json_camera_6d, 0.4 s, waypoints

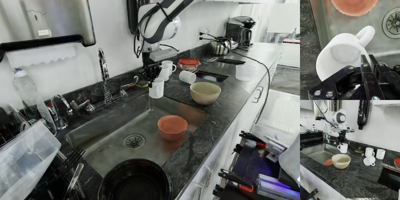R 6 -77 805, 3 88 48, -76 33 -56, 7. Camera 570, -3 -87 -49
{"arm": {"position": [0.006, -0.077, 0.805], "rotation": [0.647, 0.344, -0.681, -0.762, 0.332, -0.556], "gripper": 0.007}}

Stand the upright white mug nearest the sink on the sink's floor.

{"arm": {"position": [-0.006, 0.026, 0.847], "rotation": [0.616, 0.368, -0.697, -0.787, 0.326, -0.523], "gripper": 0.000}}
